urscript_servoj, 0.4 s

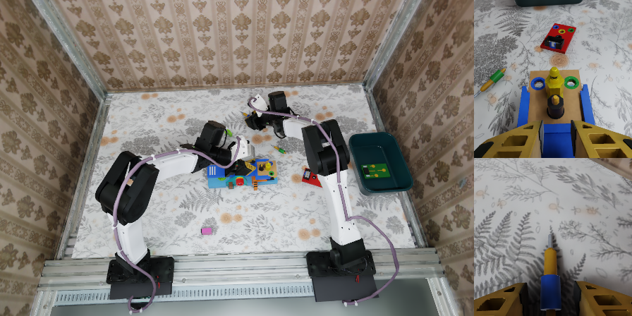R joints 14 142 98 6 -24 -19, 577 -63 18, 57 59 -58, 72 -69 1, 35. L joints -37 109 64 0 45 37, 309 -51 105, 0 -86 -51, -100 0 0, 21. Camera -138 -9 939, 49 1 -87, -3 -100 -2
servoj([0.2506, 2.4865, 1.7067, 0.1056, -0.4161, -0.3275]) # right
rq_move(159) # right
servoj([-0.6531, 1.9080, 1.1139, 0.0065, 0.7888, 0.6372]) # left
rq_move(197) # left

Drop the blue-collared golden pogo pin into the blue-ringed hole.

rq_move(255) # right
rq_move(200) # left
